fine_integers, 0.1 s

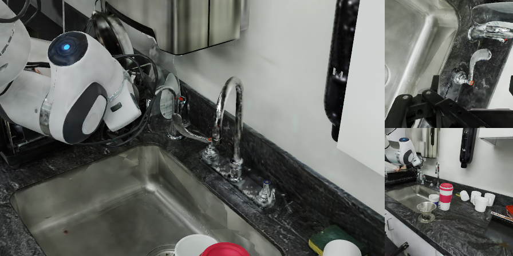R 626 292 178, 58 32 -75, 66 36 66, 86. Camera 78 -637 830, 50 68 -53, 81 -59 0
62592,29217,17817,13450,22746,8695,8624

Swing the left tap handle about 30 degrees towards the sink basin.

64867,30237,16614,13432,22739,8685,8623
